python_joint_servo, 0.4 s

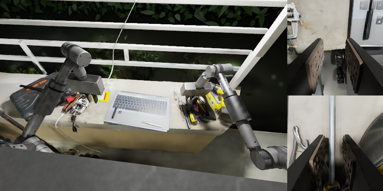R joints 133 -104 -78 -64 5 86 5, 650 -217 32, 25 5 -97, 16 -99 -1, 19. L joints 57 109 -85 -101 -11 125 -29, 480 319 150, 0 0 -100, -6 -100 0, 24. Torso joints 28. Base. Head 7 51. Camera 85 9 722, 62 7 -78, 12 -99 0
right.servo_j([2.325, -1.824, -1.369, -1.122, 0.079, 1.495, 0.085])
right.gripper.move(0.019)
left.servo_j([0.998, 1.895, -1.486, -1.766, -0.186, 2.180, -0.510])
left.gripper.move(0.024)
torso.move(0.028)
base.move(0.000, 0.000, 0.000)
head.move(0.121, 0.898)

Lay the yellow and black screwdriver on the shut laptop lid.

right.servo_j([2.320, -1.826, -1.371, -1.106, 0.078, 1.472, 0.085])
head.move(0.120, 0.897)
